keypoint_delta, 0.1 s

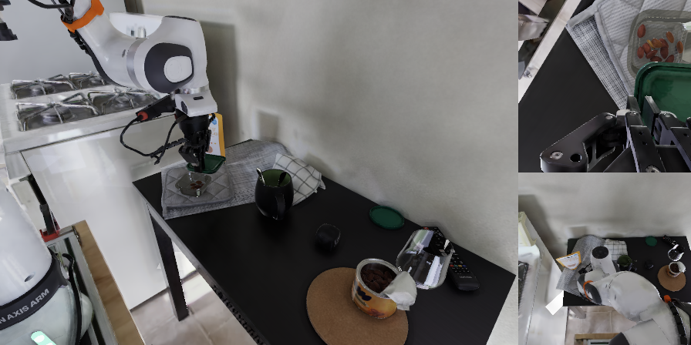R -157 382 630, 0 100 0, 27 0 96, 13. Camera 507, 0 54 84, 100 0 0

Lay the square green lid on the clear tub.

R498501500503500512496500488
